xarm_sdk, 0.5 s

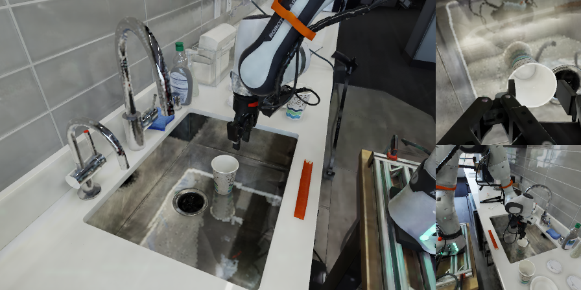R 464 -80 211, -1 3 -100, 23 97 3, 52. Camera 307 547 693, 27 -74 -61, -93 -38 4
arm.set_servo_cartesian([464.0, -79.7, 211.5, 178.4, -0.7, 166.5])
arm.set_gripper_position(496)

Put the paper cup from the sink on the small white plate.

arm.set_servo_cartesian([494.3, -75.4, 166.6, 179.5, -0.3, 164.5])
arm.set_gripper_position(491)
